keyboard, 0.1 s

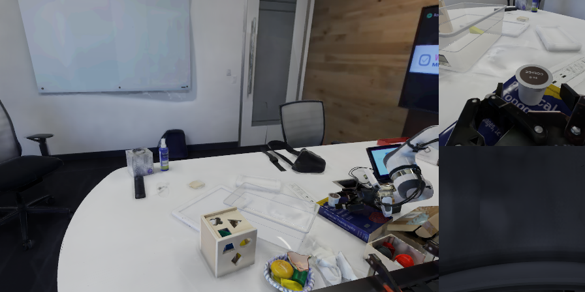R 514 597 949, -90 35 26, 28 0 96, 87. Camera 661, 1 35 94, 100 -3 0

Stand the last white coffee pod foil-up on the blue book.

> d6 r13 s2 x1
